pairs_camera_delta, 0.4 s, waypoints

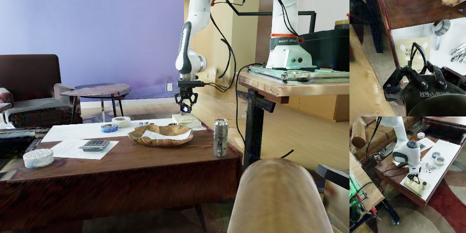R 67 -44 1507, 0 97 25, -100 2 -8, 56. Camera 429, -1 -97 -25

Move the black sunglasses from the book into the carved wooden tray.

position x=+9 y=-12 z=-6 rotation rx=-0.1 ry=+0.9 rz=+0.0 grip=-40
